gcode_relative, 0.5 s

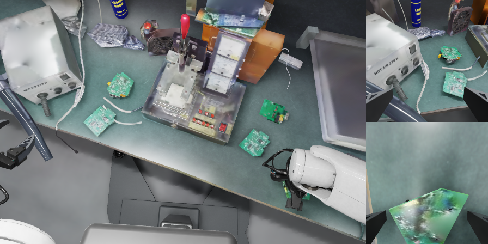R 182 -359 36, -9 -18 -98, 98 -18 -5, 89. L 257 419 224, 77 -29 -57, -36 -93 -2, 90. Camera 112 -17 884, 29 2 -96, 7 -100 0

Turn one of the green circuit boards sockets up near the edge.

T1 G91 G1 X-1.2 Y-0.9 Z-5.5
